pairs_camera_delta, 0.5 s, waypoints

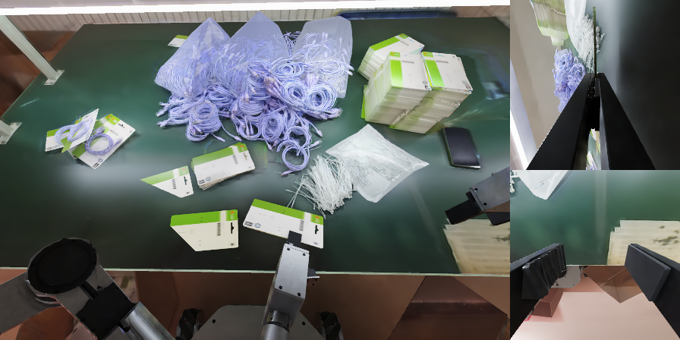R 446 93 418, 1 53 85, 100 1 -2, 72. L 86 154 458, 29 -48 83, -13 84 53, 1. Camera 552, -2 -52 -86

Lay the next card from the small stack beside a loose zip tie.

L: position x=+11 y=+30 z=+18 rotation rx=+0.0 ry=+1.0 rz=+1.7 grip=-1
